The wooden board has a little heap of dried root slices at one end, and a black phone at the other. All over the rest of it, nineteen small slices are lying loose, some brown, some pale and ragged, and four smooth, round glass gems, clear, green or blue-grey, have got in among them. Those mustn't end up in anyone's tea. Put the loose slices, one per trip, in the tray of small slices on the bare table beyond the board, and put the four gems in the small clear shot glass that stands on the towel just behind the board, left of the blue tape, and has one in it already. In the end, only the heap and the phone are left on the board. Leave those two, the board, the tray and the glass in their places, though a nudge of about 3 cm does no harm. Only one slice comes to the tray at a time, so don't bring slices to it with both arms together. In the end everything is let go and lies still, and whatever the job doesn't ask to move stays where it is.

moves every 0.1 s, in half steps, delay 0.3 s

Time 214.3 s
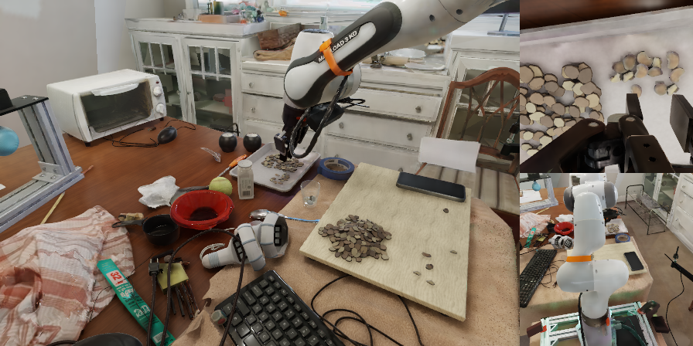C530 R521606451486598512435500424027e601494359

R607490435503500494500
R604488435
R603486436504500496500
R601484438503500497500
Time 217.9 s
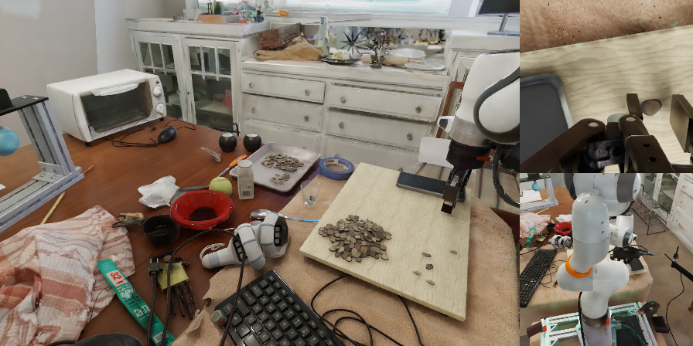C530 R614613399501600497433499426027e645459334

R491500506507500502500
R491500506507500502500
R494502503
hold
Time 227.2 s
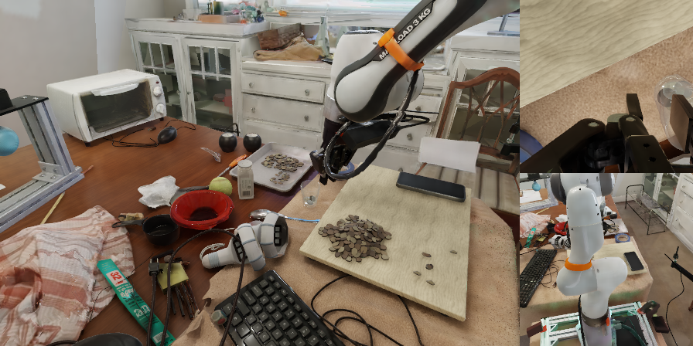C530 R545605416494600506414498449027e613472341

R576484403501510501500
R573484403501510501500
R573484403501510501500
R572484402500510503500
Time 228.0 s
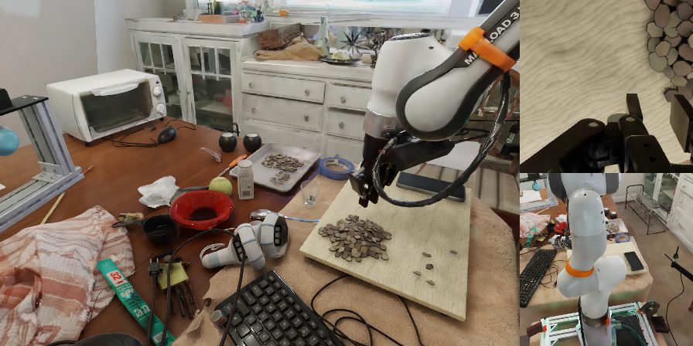C530 R564605392500600503411501454027e629462332

R563486399500508506500
R563488399500508506500
R556500406500508506500
R549510416500508506500
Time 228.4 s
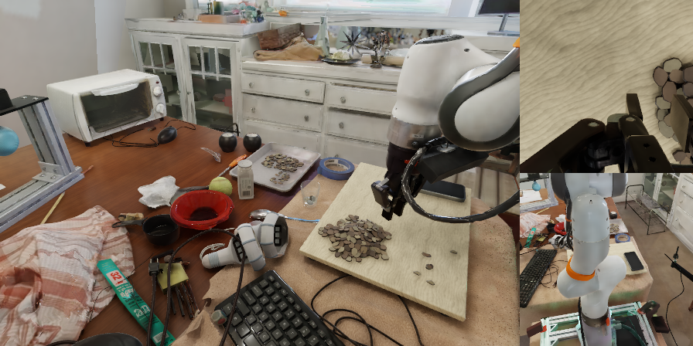C530 R573605381502600501410503457027e639458329

R539516431500508506500
R526524449501506507500
R516526465503506509500
R509526475504504507500
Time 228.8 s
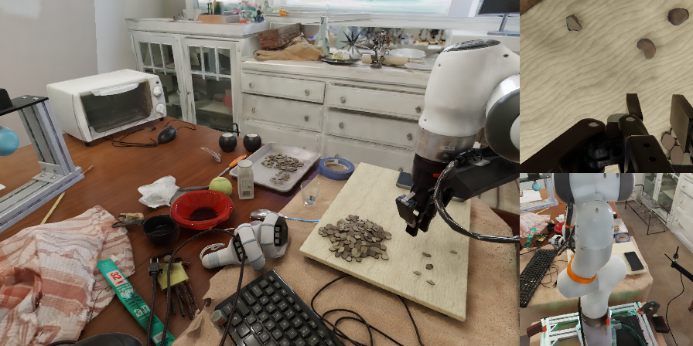C530 R582606369503600499409503458027e647457326

R505526479503506506500
R503526483503506506500
R502526484501506504500
R500520483501504504500
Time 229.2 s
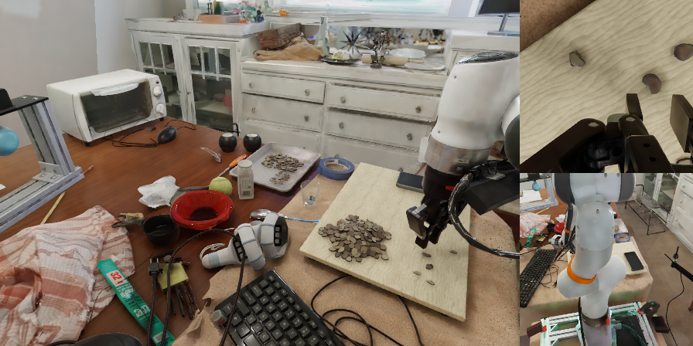C530 R584609365502600499409502459027e648457325

R499520484501504504500
R499520484503504506500
R497518486503504506500
R499514484501504504500
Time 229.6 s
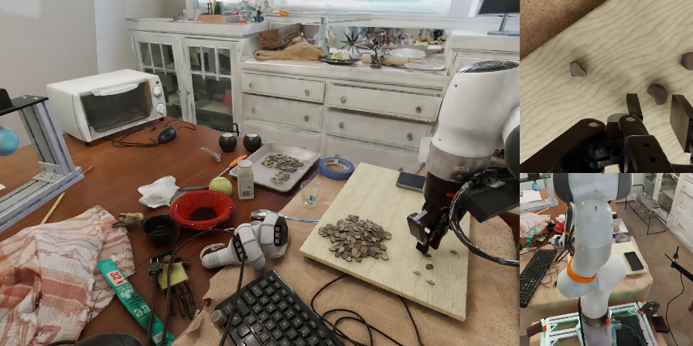C530 R585612365502600499409502459027e645457326

R497508486
R496504487501504504500
R496502490503504506500
R496502490503504506500
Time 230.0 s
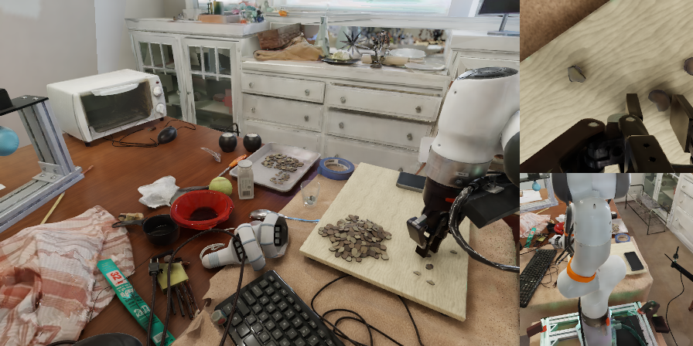C530 R585614364503600499409502460027e642457327

R499502490
R502502490
R503500494
R503500497
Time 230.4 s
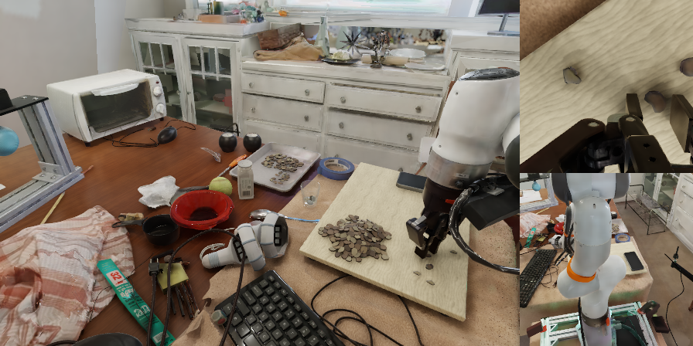C530 R585615364501600500408501460027e642458327

hold
hold
hold
hold
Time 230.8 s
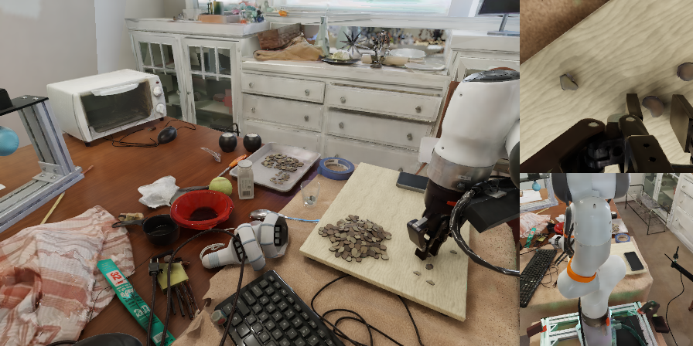C530 R585615363500600500408500461027e642458327

hold
hold
hold
hold
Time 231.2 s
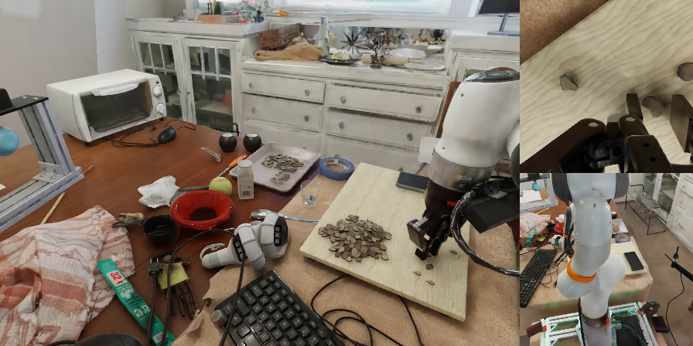C530 R585615363500600501408500461027e642457327

hold
R501500499499498499473
R501500499499498499473
R501500499499500499476
R504502501499500499485
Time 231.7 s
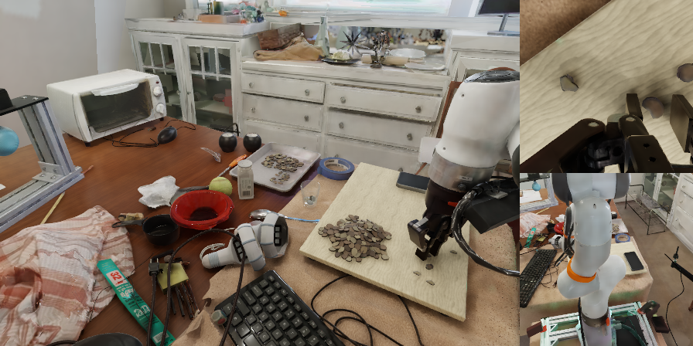C530 R585615363500600501408500461026e642457327

R506502503499500499488
R506502503499500499488
R506502503499500499488
R504502501
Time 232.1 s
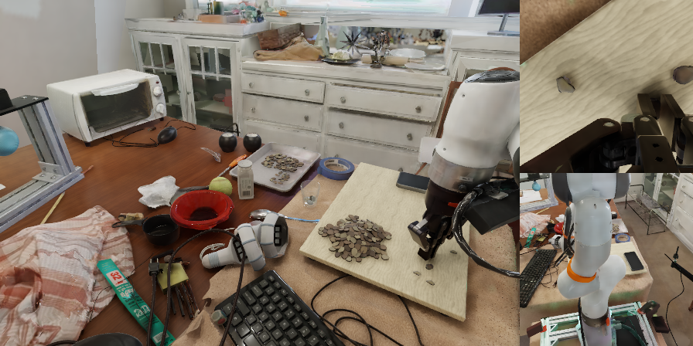C530 R585615362500600501408500461012e642457327

R504502501
R504500501
R504500501
R504500501
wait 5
R496474513501496501490
R488448522503494500490
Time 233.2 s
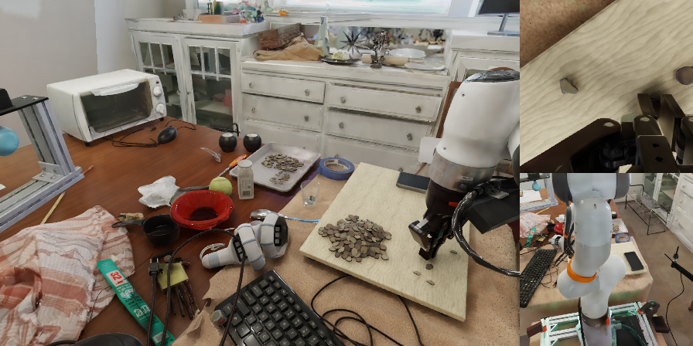C530 R585615362500600500408500461012e643457327

R477432545506492503490
R460418565507490507490
R448430581508490509490
R444446591508488509490
R442466595510488507490
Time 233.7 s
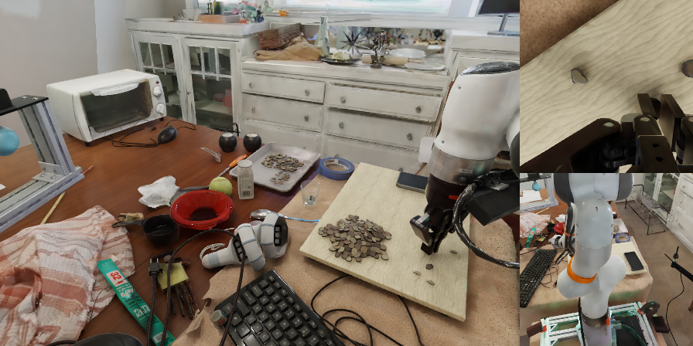C530 R585611365502600499409502459012e646457326

R439482598508488506490
R438494600508490503490
R435500602508488503490
R429502602510488502490
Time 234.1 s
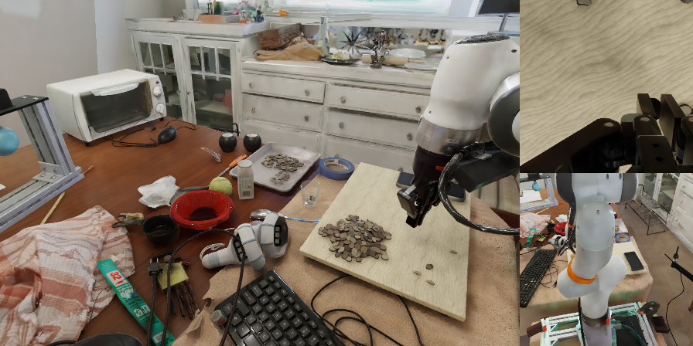C530 R580604376498600502411499454012e648457326

R427504602510488502490
R422504601510488502490
R421504599510488502490
R418504599510488502490
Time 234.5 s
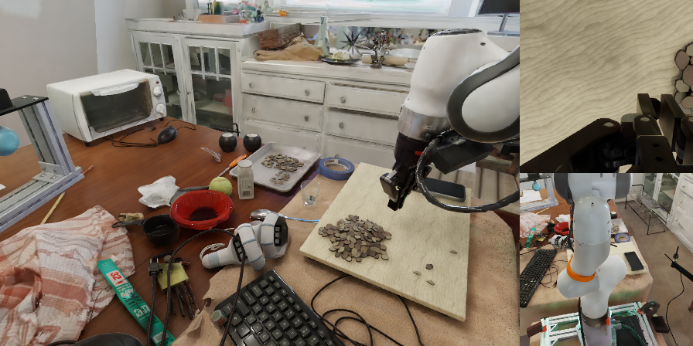C530 R574603388496600503413498450012e641458329

R417502598510488502490
R413502594508488503490
R408504589508488503490
R406504587508488503490
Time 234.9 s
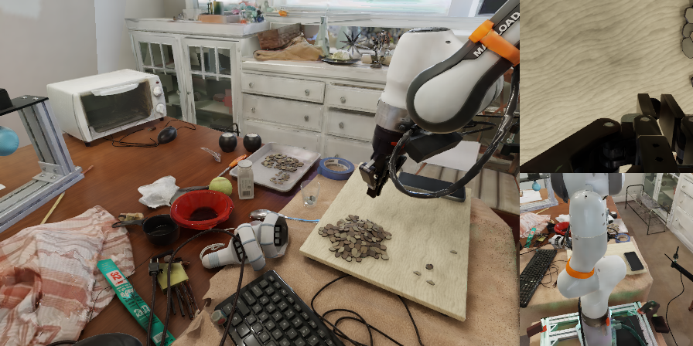C530 R566603401494600506416499445012e630461333

R406506587507490502490
R406506587507490502490
R404506585508488503490
R404508585507488504490
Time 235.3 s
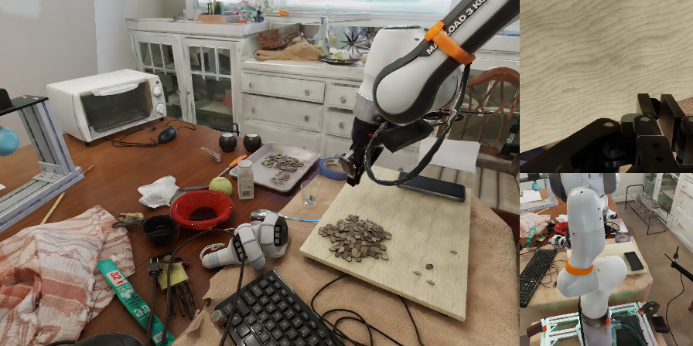C530 R557602412493599508419499441012e621466337

R403508584507488504490
R404508585507488504490
R401508585507490504490
R403508584507490504490
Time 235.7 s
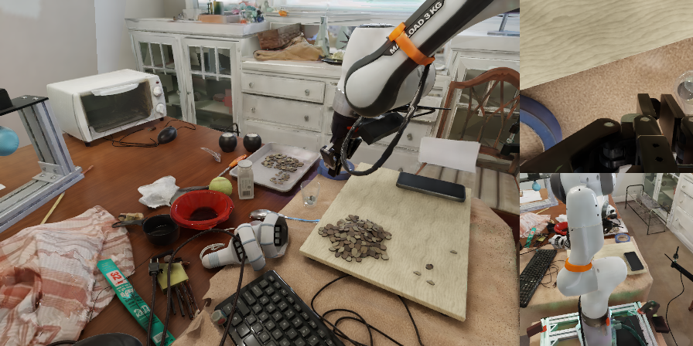C530 R547602423492599511422500437012e614471341

R400508584507490504490
R401514582507488504490
R401518582506488506490
R403530581506488506490
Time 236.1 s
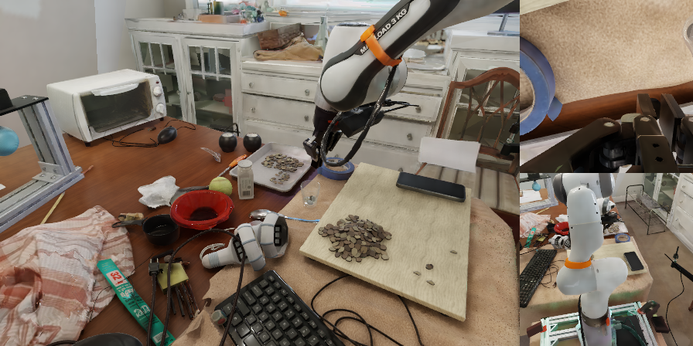C530 R538602434490599513425501433012e608478347

R404542579506488506490
R410556571506490506490
R419564560506490506490
R430560546506492506490
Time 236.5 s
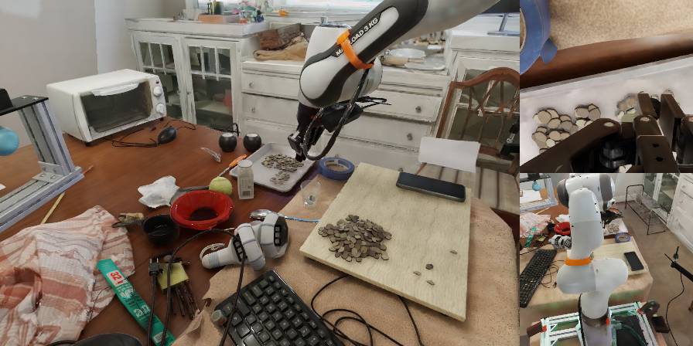C530 R528603445488598514429502429012e602486353

R440554536504494504490
R446544528503496506490
R452536522503498506490
R456532518503500506490
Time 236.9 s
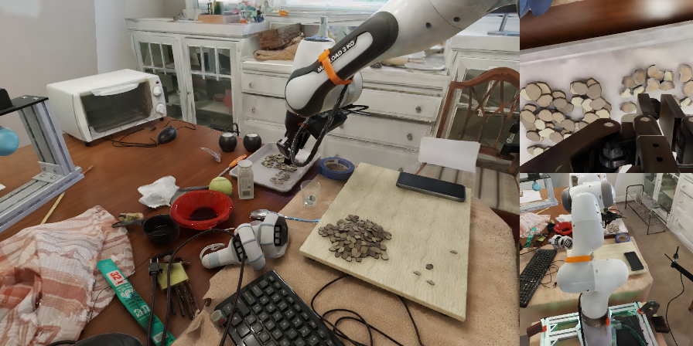C530 R522611452487598515432503426012e598497359

R460526514
R463524511
R465522509
R466522508
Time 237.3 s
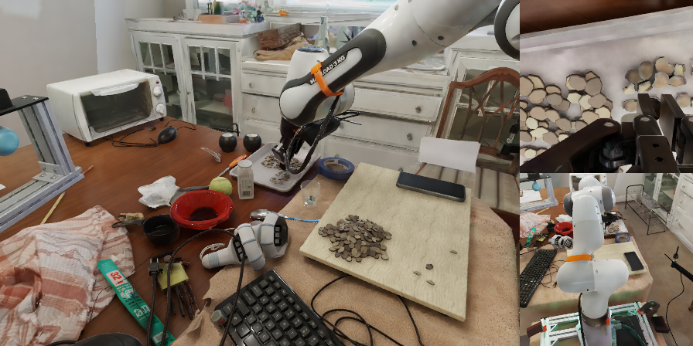C530 R519616455487598516433503426012e596503361

R467520507
R469516505
R470512504
R470510501500500506515
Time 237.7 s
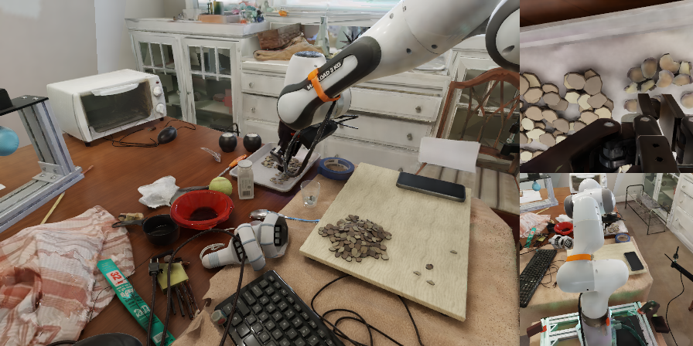C530 R518619457487598516433504426012e595506362

R472508500500500506515
R473506498500500506515
R475506500500500506507
R475506500
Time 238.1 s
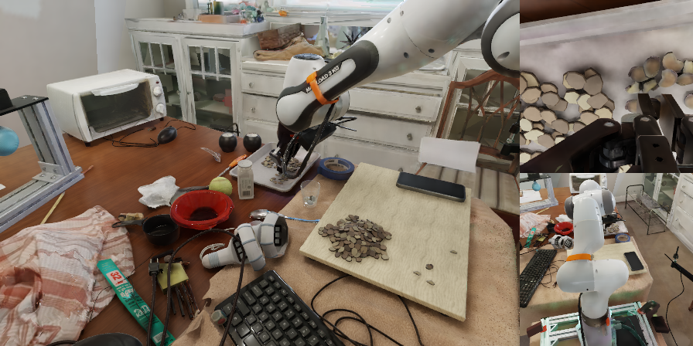C530 R517620457487598516433504426016e594507363

R477506500
R484506501
R491504503
R496500504
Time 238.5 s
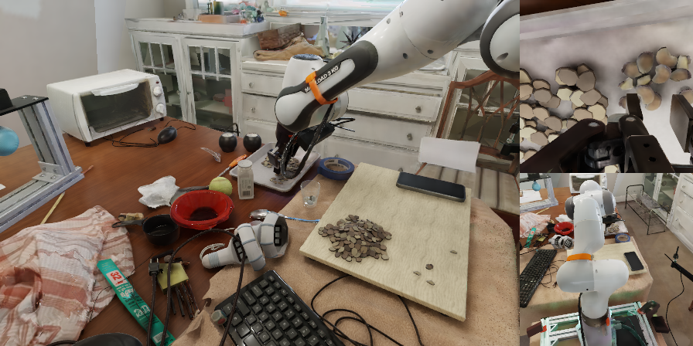C530 R515620457486598516434502425027e594508363

hold
hold
hold
hold
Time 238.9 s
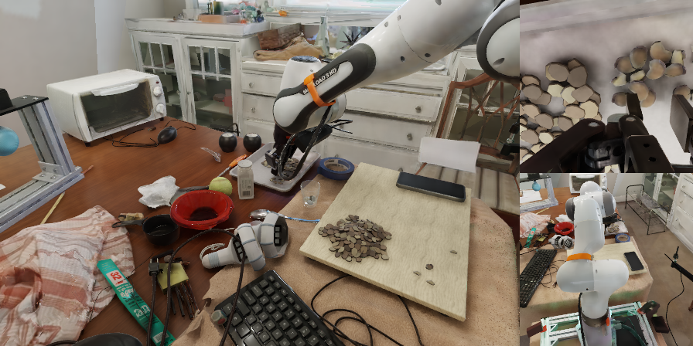C530 R514621457485598516434502425027e594509364

hold
R507474487499500499500
R516448476499496499500
R526426461499494496500
R537410447497490494500
R553414426494488491500
R566422413494486489500
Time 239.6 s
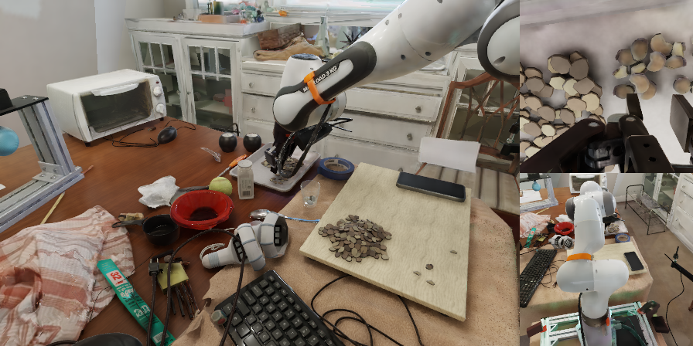C530 R513619457484597516434502425027e595508363

R578442399493484487500
R586458391493484487500
R589474388493484487500
R590482389494484489500
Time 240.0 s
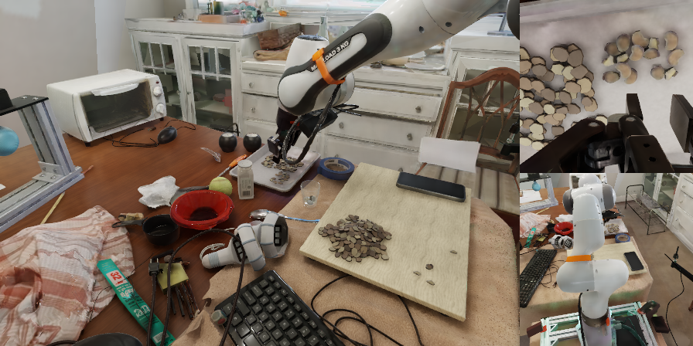C530 R516608452483597516435501424027e598498360

R588486392499484490500
R586488394500484492500
R586486394499484493500
R585486395499484493500
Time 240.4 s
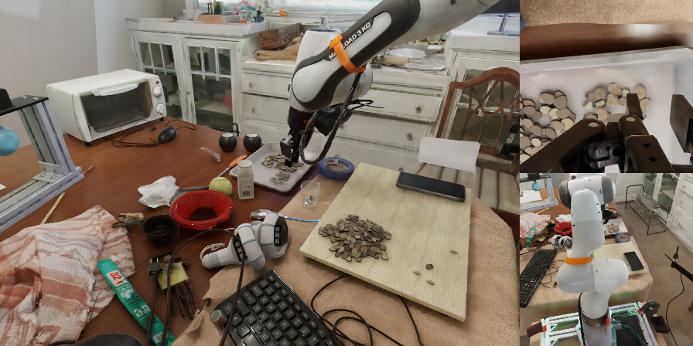C530 R524605439487598511439501421027e603487354

R585484398499484493500
R583482399500484494500
R583482399500484494500
R582482401500484494500
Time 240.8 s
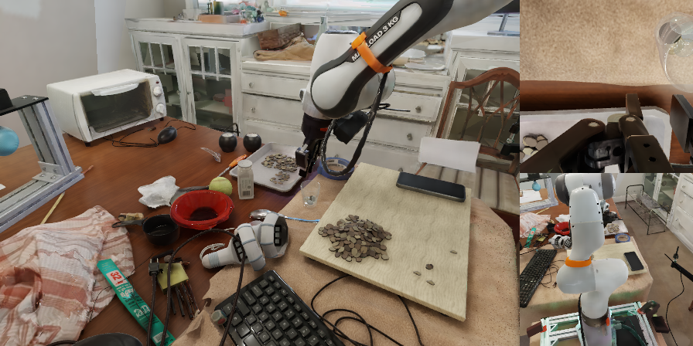C530 R532606427489599509443501418027e608478348

R582484401500484494500
R580484402499484496500
R580484402499484496500
R579484403499484496500
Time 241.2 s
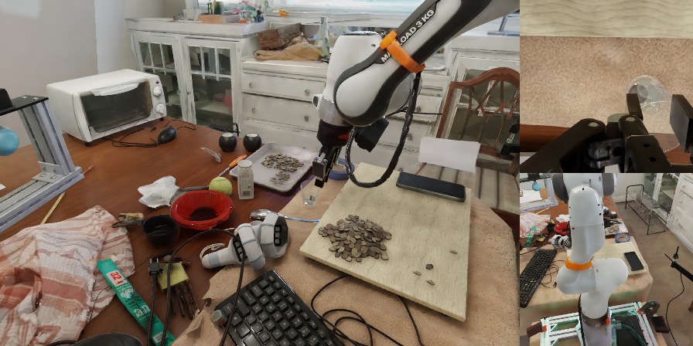C530 R541605414491599507448502415027e614472343

R578482405499484496500
R578482405500486497500
R576482406500486497500
R576484406500488497500
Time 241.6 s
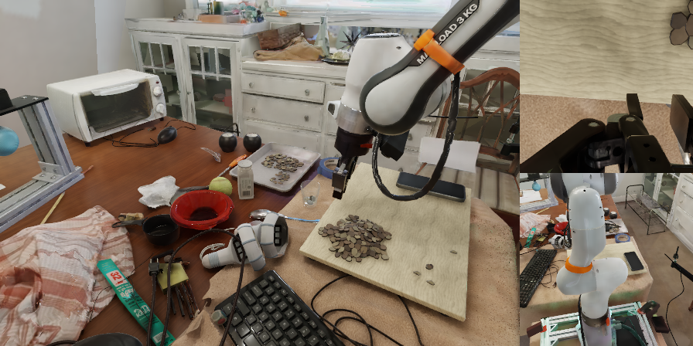C530 R549605402493600505452501412027e620466338

R575484405500488497500
R573484403500490497500
R572484405499490499500
R572484405499490499500
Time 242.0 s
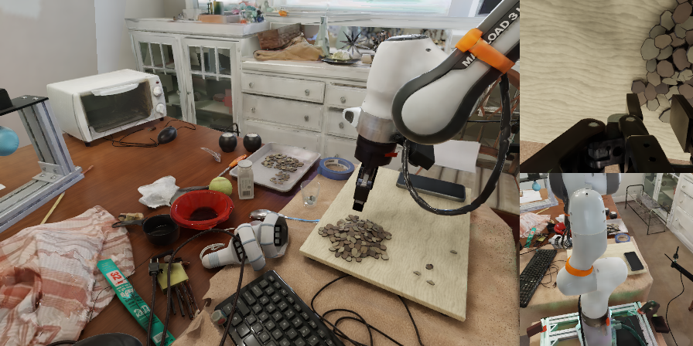C530 R558605390496600503458501409027e628462333

R570484406499490499500
R569484405499490499500
R568486403499490499500
R566488402499490499500
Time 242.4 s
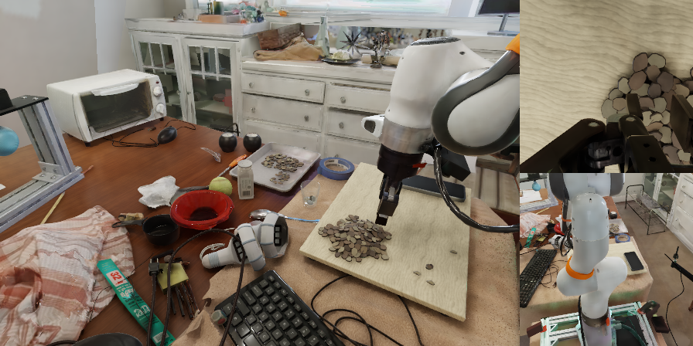C530 R567605378498600502463501407027e636459328

R563500410499490499500
R555510421500490500500
R545516437500492500500
R532522455
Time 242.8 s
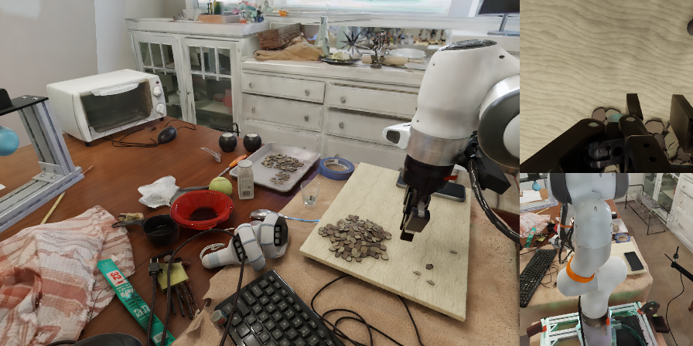C530 R575605366500600500467500406027e644457324

R522524468
R514524478
R510524482
R509526486
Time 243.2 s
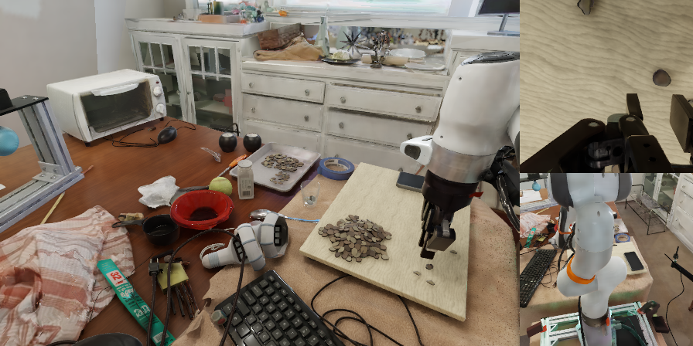C530 R580608358501600499470500405027e648456322

R509524486
R507524487
R506524486
R504520487
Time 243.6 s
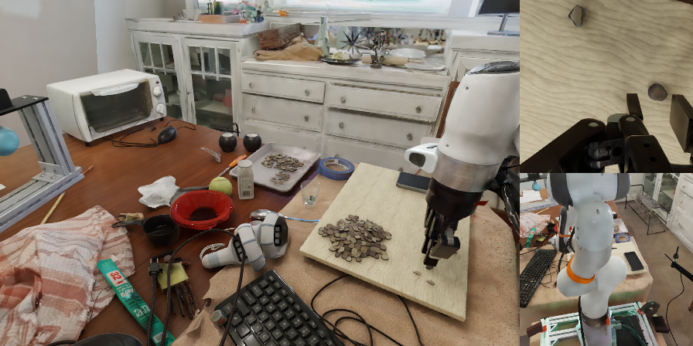C530 R582611357500600500470500404027e646457323

R503514489
R504508490
R503504492
R502502490
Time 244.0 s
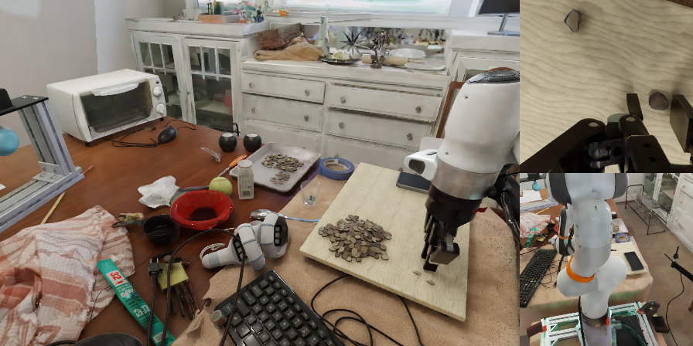C530 R582614356500600500471500404027e643457324

R502502490
R503502492
R504502496
R504500499
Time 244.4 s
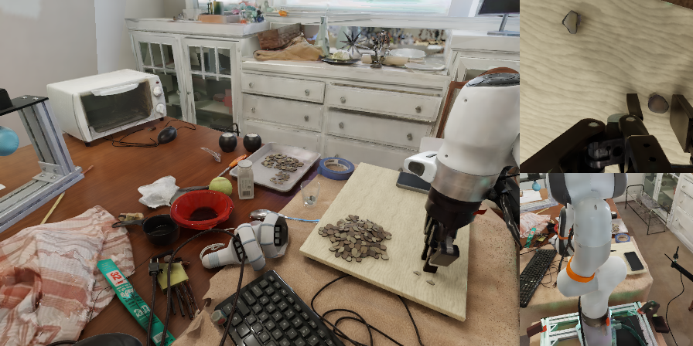C530 R582614356500600500471500404027e642457324

hold
hold
hold
R503500500500500500473
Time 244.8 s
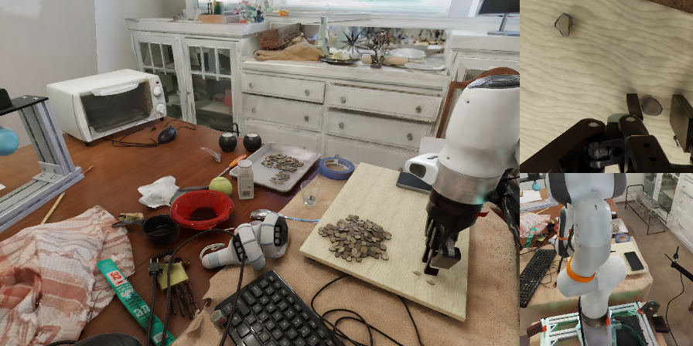C530 R582615355500600500471500404027e642457324

R503500500500500500473
R503500500500500500476
R504502501500500500485
R503502500500500500488
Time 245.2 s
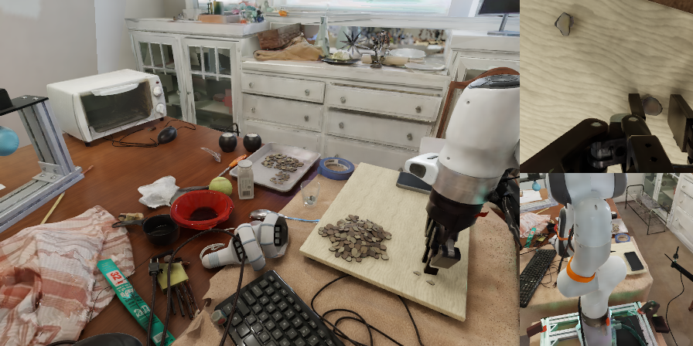C530 R582615355500600500471500404020e642457324

R503502500500500500488
R503502500500500500488
hold
hold
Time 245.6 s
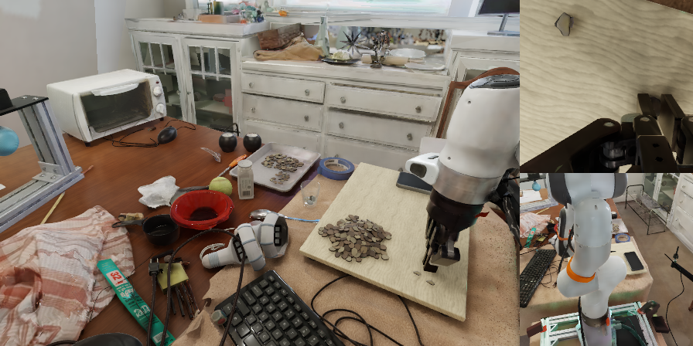C530 R582615355500600500471500404012e642457324

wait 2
R500474511
R495448524501502501490
R490430547503504503490
R482418565503506503490
R474428582504506504490
R471444593503504503490
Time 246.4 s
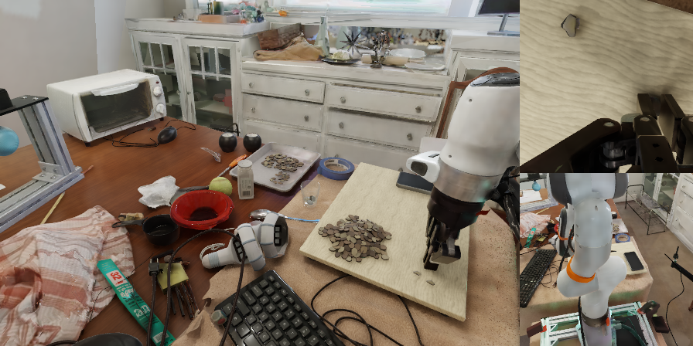C530 R583613356500600501471500404012e644457324

R470464599503502503490
R470478601
R469490603500500500490
R465496604500500500490
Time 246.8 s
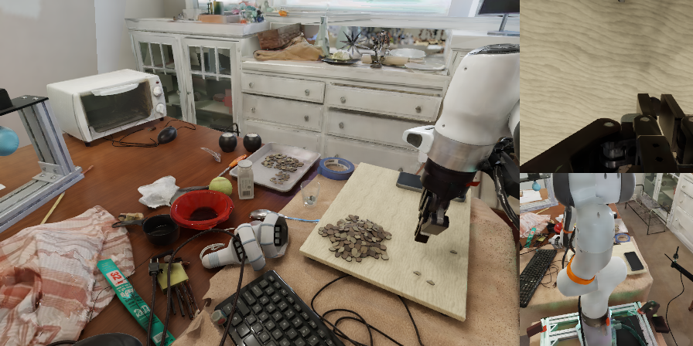C530 R580605367496600503466502406012e650456323

R462500604500500500490
R459500607500500500490
R456502607501500501490
R455502606
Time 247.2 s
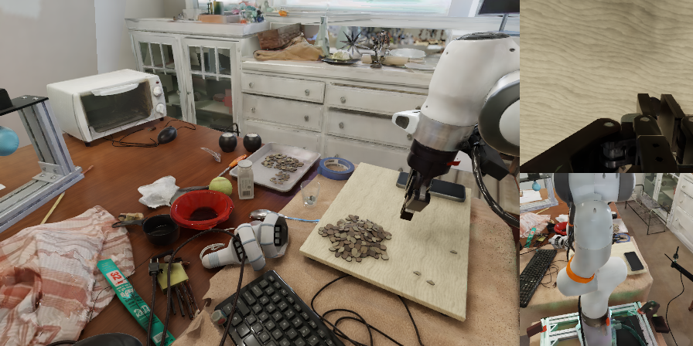C530 R578603381494600505464503407012e646457326

R448502604501500501490
R442502601501500501490
R430500594500500503490
R421502588500500503490
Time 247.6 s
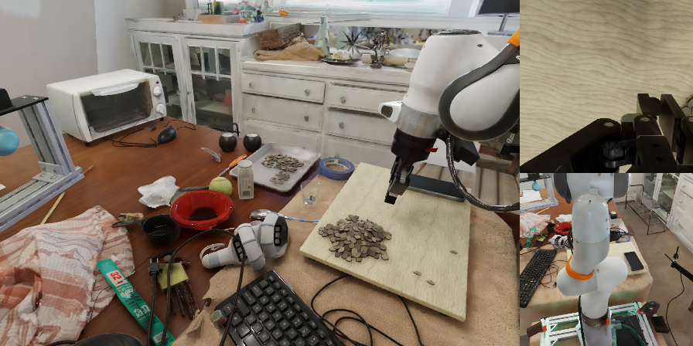C530 R574603395493600507462504408012e638459331

R410502577
R400504567499500501490
R392504561497500503490
R389504558
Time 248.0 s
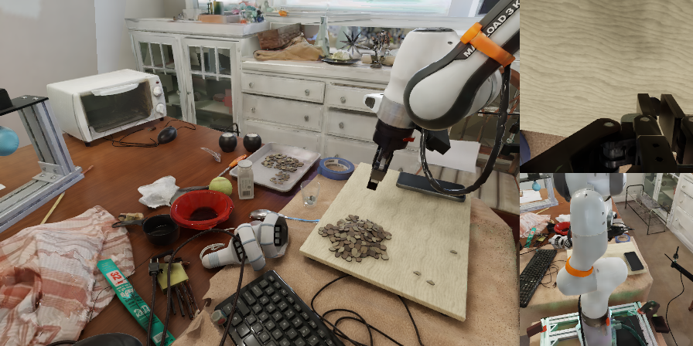C530 R568603409491599510459505409012e630462336

R389504558496500504490
R389504558497502506490
R389504555497502506490
R389506552496502504490
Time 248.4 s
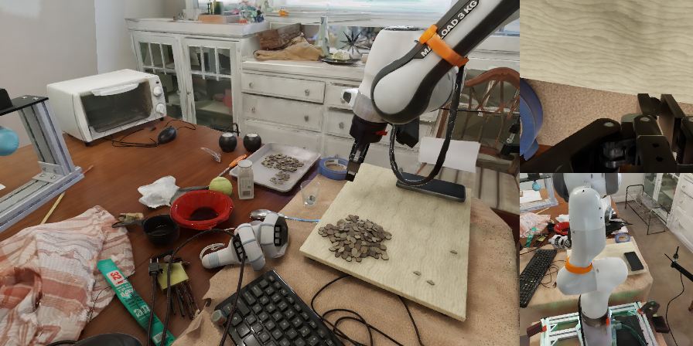C530 R557603419490599512457507410012e621467340

R388506551496502504490
R385506551496504504490
R382506551497504506490
R382508551496504507490
